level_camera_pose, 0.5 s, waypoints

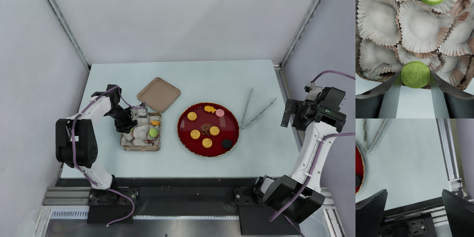R 427 738 397, 15 82 55, 96 0 -26, 85. L -264 893 483, 36 93 6, 18 0 -98, 42. Camera 967, -3 86 51, 100 3 0
R607684349515582555596500474085 L434723371536593506518500402042

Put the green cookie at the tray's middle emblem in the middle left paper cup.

L434727370539592506515500401032
